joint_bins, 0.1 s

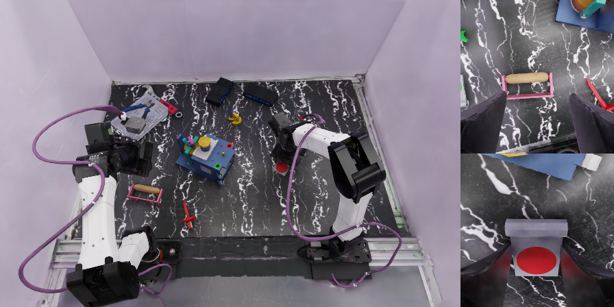R joints 26 108 68 -40 17 60, 326 -168 17, 27 -20 -94, -58 -81 1, 51. L joints 13 55 59 -58 17 22, 229 316 205, 62 -17 -77, -26 -96 0, 66. Camera -178 29 962, 50 1 -87, -1 -100 -1

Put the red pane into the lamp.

128 126 131 123 128 128 33 128 128 128 128 128 128 195
